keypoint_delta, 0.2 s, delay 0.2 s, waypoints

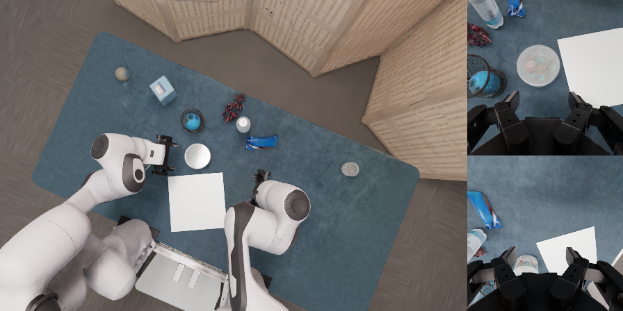R 72 989 -69, -25 97 5, -25 -1 -97, 75. L -217 1065 44, 42 91 -5, -12 1 -99, 75. Camera 1200, 1 100 5, 100 -1 0

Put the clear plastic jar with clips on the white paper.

R471538533475494506484494495 L505553506533484498520486508
